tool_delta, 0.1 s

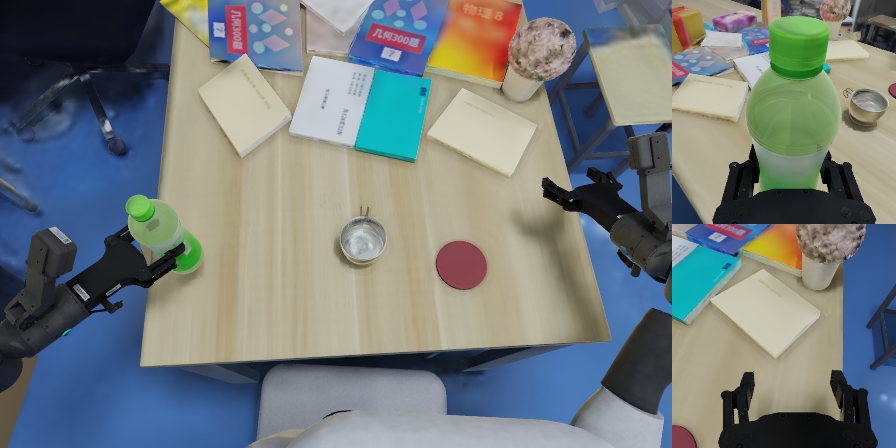R 384 688 356, -18 55 81, 97 -2 23, 72. L -252 647 239, 65 26 71, 74 1 -68, 51. Camera 831, 0 93 37, 100 0 0

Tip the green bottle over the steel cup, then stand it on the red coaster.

L497501514500500504460
